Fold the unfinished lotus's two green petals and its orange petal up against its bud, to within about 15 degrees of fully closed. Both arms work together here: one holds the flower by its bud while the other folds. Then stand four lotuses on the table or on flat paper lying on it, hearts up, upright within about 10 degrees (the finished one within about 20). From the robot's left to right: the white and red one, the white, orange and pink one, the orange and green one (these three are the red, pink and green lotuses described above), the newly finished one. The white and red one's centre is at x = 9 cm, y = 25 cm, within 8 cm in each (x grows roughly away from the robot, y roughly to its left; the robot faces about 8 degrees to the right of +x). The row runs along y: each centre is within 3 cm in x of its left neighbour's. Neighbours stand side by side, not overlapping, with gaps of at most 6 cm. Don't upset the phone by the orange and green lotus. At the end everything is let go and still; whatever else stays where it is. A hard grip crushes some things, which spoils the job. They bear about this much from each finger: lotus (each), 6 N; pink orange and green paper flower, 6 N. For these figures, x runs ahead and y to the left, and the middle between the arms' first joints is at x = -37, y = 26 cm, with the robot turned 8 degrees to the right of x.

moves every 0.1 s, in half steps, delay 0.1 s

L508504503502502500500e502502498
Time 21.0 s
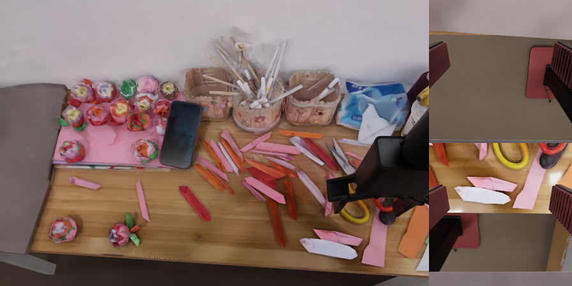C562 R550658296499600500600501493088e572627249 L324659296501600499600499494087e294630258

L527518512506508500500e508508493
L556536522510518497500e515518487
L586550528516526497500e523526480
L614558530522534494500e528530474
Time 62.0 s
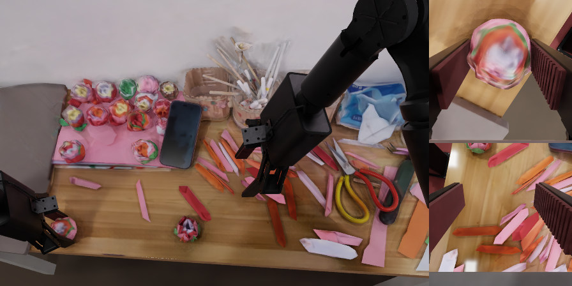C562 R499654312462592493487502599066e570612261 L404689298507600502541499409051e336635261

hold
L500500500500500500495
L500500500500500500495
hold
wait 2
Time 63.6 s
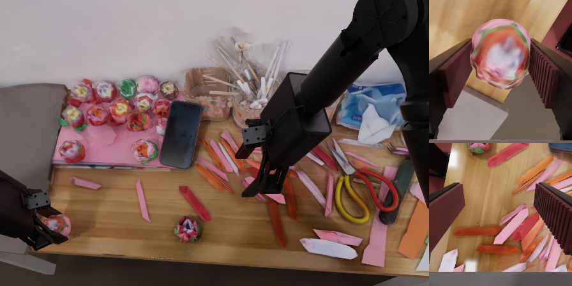C562 R499654312462592493487502599066e570612261 L404683298506600502541500409046e337632265

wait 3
L520500499e509492507
L568500497500504500500e534468526
L614498498500506500500e561442542
L627494503e574424547
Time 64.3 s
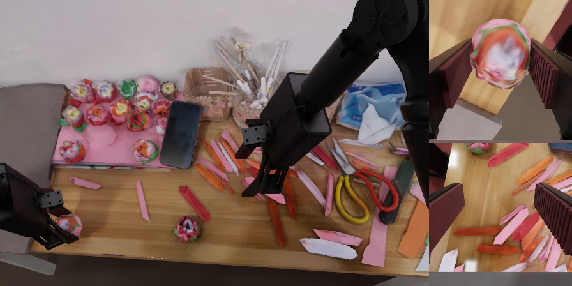C562 R499654312462592493487502599066e570612261 L413683298507600502540499409046e341628268

L607492510502500500500e567426539
L567490513502496500500e546446525
L527494508e521476509
L506498502
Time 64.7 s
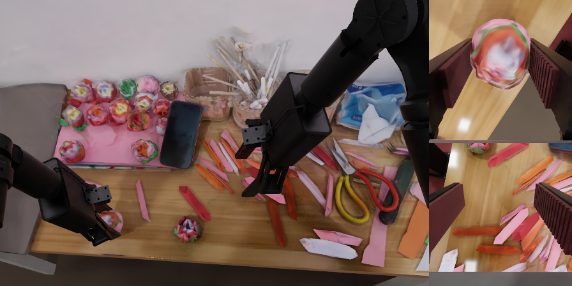C562 R499654312462592493487502599066e570612261 L432681300507600503542499409046e353616275

hold
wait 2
L500508500
L500516500
L500522500
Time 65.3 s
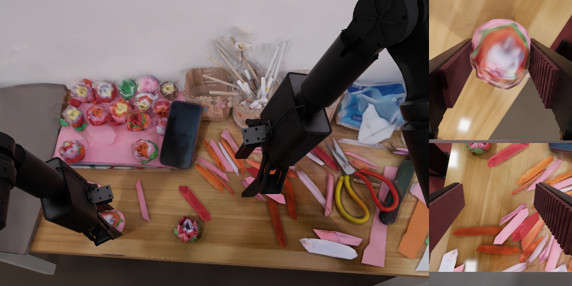C562 R499654312462592493487502599066e570612261 L432682300507600503542499409046e353616275

L500522500
L500520500
L500520500
L498516500e494496504
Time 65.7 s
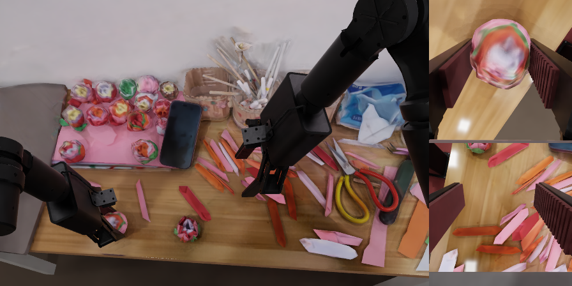C562 R499654312462592493487502599066e570612261 L432686300507600503542499409046e352617274

L500514498e492492507
L498506502502500502522
L498502502500500502522
L500500500500500500515
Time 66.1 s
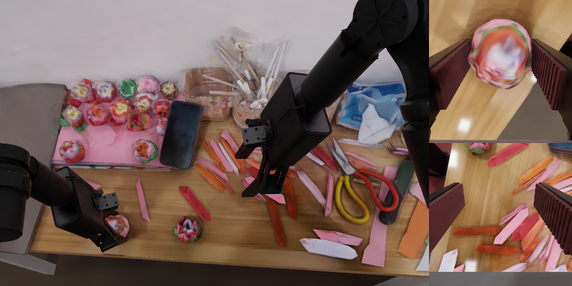C562 R499654312462592493487502599066e570612261 L432689299506600503541500409065e352617275

hold
hold
hold
hold
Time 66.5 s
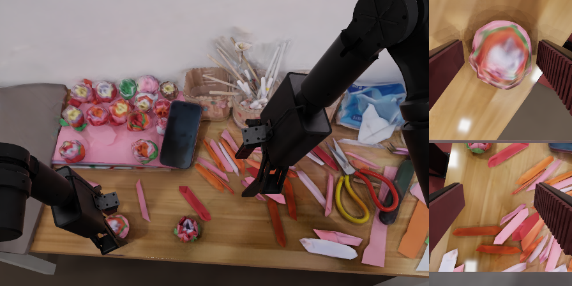C562 R499654312462592493487502599066e570612261 L433689299507600503541500409067e352616275

L500490500
L500480500
L498476500
L500474500
L500474500
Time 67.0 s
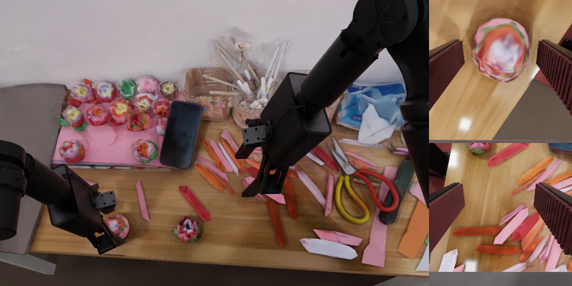C562 R499654312462592493487502599066e570612261 L432686299506600503541500409067e352615275

L500476500
L500476502
L500474502
L498474500
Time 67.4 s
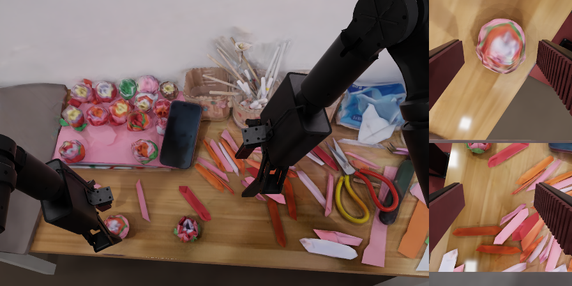C562 R499654312462592493487502599066e570612261 L432680299506600503541500409067e353614277

L498476500
L500486500
L502496502e496490506
L500500500e494492506
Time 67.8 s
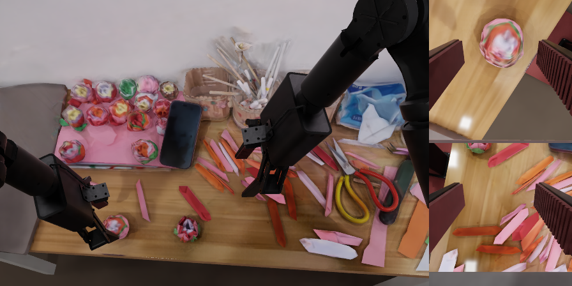C562 R499654312462592493487502599066e570612261 L432677299506600503541500409067e353612278

hold
hold
hold
L493500513e494496504
L473502548500502502500e483488513
